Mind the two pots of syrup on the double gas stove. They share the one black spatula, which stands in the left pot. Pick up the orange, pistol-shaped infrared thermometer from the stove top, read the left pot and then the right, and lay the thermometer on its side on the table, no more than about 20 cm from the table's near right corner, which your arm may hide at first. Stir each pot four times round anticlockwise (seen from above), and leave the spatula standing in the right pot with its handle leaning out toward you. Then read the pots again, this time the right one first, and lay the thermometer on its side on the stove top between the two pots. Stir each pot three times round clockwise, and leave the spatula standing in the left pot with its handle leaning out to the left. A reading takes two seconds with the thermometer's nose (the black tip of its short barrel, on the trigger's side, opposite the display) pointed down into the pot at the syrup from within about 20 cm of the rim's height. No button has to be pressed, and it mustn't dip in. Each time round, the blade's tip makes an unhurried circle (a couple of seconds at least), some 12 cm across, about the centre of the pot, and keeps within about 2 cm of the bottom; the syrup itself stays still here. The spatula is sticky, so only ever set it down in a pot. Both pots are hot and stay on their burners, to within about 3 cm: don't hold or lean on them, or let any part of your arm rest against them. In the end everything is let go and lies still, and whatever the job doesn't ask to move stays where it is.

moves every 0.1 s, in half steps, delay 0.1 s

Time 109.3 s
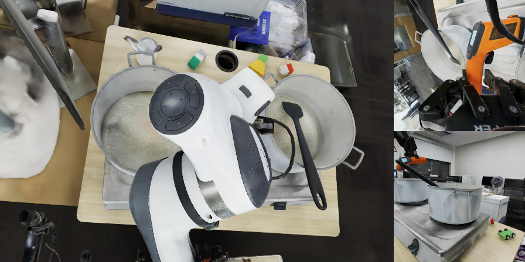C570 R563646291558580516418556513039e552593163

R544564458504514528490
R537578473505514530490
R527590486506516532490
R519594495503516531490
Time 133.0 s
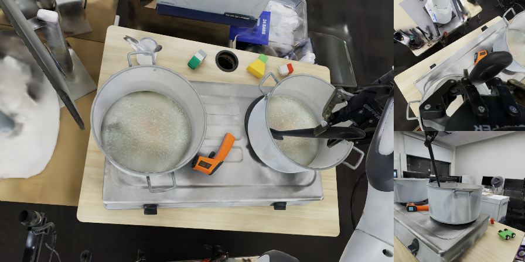C570 R597632286468590470419491558034e566602213

R539530569516510485490
R555530560513510482490
R569524540509508479490
R579520523503508475490
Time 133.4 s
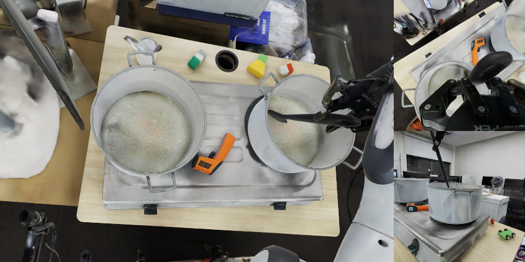C570 R601636295471593478420489559034e566603214

R583512499496506474490
R581508482493502475490
R566500464488502479490
R553496452485502482490
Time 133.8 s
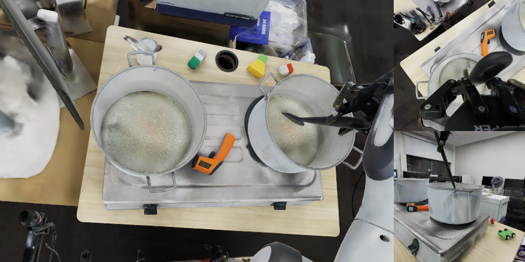C570 R611637293479595477421497561034e567603215

R524488444482502487490
R498478439482500492490
R472456442489498493490
R454438445495496493490
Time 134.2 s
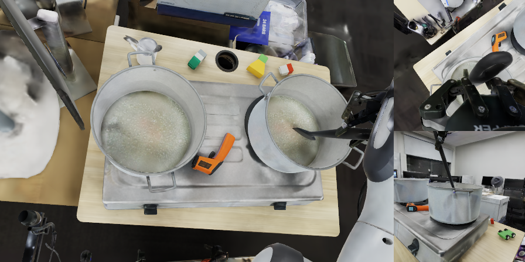C570 R614636286483594470421505562034e567603214

R430416456506494493490
R414400464514494491490
R433426474512498491490
R459458481508502493490
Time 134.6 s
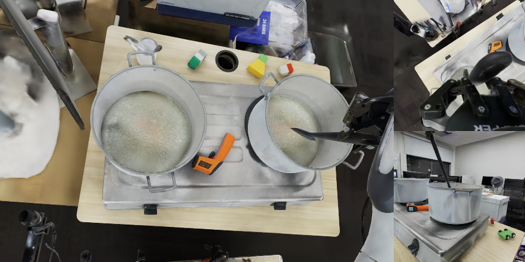C570 R605624281485595473419504558034e564599208

R486490486500504496490
R501510491496506495490
R505518496494506496490
R504516499496504495490
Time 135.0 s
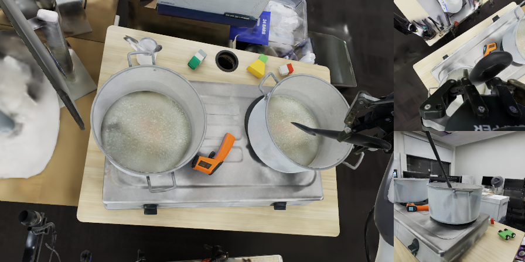C570 R601619279486596476418503558034e562597203

R503510501499504496490
R501504504
R501498504
R503496503
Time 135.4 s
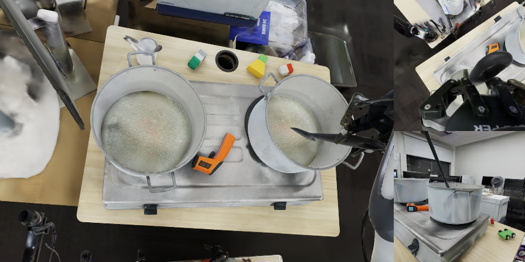C570 R601621279487596474419505559034e562597203

R502496499
hold
hold
hold
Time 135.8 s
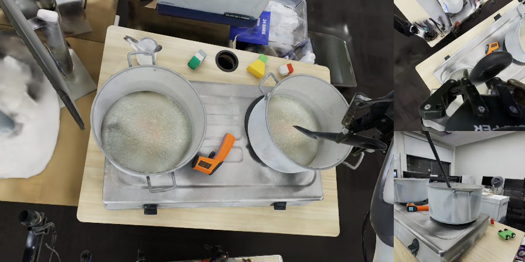C570 R601620279487596475420505559034e562597202

hold
hold
hold
hold
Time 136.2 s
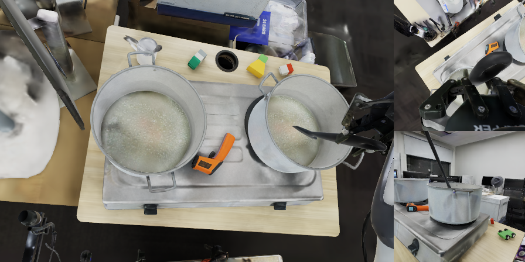C570 R601620279487596475420505559034e562597202

hold
R470466501507496497490
R441432497516494496490
R412404495523492493490
R398386489528492494490
R397402483524490495490
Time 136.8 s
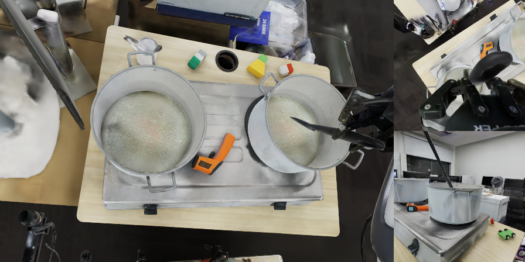C570 R593613279489598481418502557034e560596198

R403424481516488498490
R415450483510488498490
R415472485504484499490
R413486484499482498490
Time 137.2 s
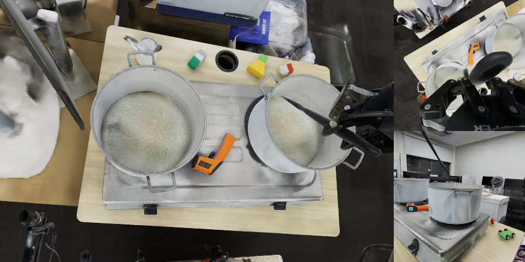C570 R578601277491599492415496552034e558593191

R407494482497480499490
R431500481496484500490
R430500479496484500490
R427502476496482500490
